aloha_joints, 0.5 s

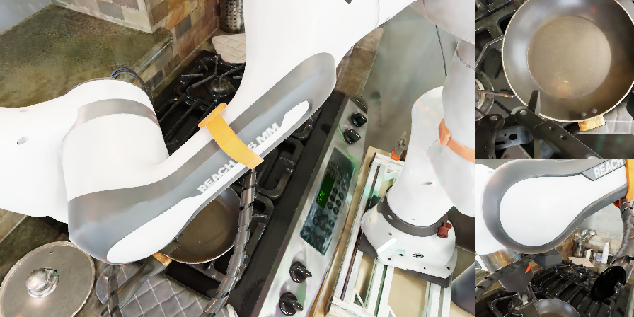R joints 26 14 16 -105 -15 98 -15, 423 308 169, -13 -37 -92, -88 46 -6, 88. Camera 189 482 685, 28 -55 -79, -89 -45 0
[0.461, 0.237, 0.287, -1.834, -0.264, 1.705, -0.255, 0.99]

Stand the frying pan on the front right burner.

[0.583, 0.484, 0.320, -1.519, -0.394, 1.485, -0.361, 0.99]
